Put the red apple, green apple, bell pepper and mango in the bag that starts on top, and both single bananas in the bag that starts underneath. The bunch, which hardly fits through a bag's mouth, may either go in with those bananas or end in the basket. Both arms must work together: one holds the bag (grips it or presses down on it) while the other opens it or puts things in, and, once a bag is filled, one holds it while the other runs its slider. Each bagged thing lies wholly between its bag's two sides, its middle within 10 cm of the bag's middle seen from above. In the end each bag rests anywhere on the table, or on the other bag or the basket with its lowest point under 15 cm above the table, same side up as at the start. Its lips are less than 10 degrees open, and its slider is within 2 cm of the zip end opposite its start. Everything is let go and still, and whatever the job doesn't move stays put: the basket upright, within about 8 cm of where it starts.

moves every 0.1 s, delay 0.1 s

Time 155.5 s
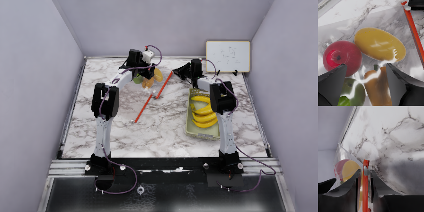C561 R532729444457542580544587478016 L490717433554557562575501434067

R500501500504512498500 L492512496496499503500
R494506492503510498500 L493512496496499503500
R491505489501506499492 L491502492494499505500
R492499491501503500492 L490492488492500506500
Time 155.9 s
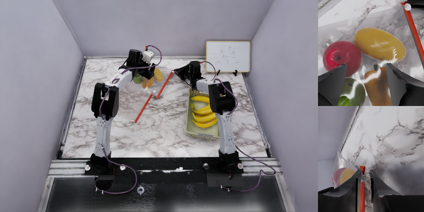C561 R534731446467539586543587477015 L490717433554557562575501434067

R492499490499500500493 L478480475489498508475
R494502488497499499500 L468468463488497509475
R494502488497499499500 L447471450483492513481
R494502488496499499500 L429474441479487516500
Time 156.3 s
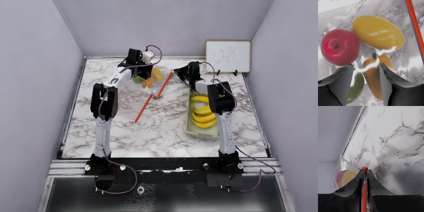C561 R533730446469537587543588478007 L481717423545573552576498436042

R494502489496498499500 L422474448481483515500
R494502491497498499500 L422474457485481514500
R495502494497498500500 L437474472494485510500
R496502495 L454468485503489506500
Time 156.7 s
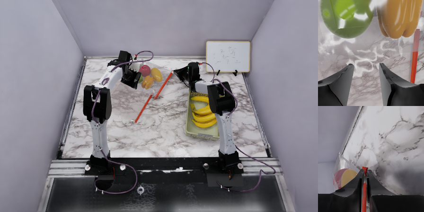C561 R533730444469539587543587477007 L459725405523593529586494450042

R497502497 L474470503513493502500
R498502498 L487475520521496499500
R498502498 L495485528525498498500
R498501499 L498490534527499497500
